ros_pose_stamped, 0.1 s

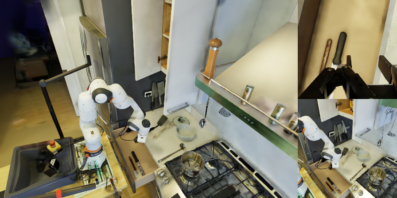R 374 -10 65, -2 37 -93, 98 21 6, 49. Camera -19 -980 1290, 36 72 -59, 89 -45 0
pose: {position: {x: 0.3735, y: -0.0100, z: 0.0654}, orientation: {x: -0.612, y: -0.768, z: -0.141, w: 0.128}}
gripper: {position: 0.0495}

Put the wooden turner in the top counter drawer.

pose: {position: {x: 0.4076, y: 0.0028, z: 0.0711}, orientation: {x: -0.523, y: -0.832, z: -0.115, w: 0.141}}
gripper: {position: 0.0488}
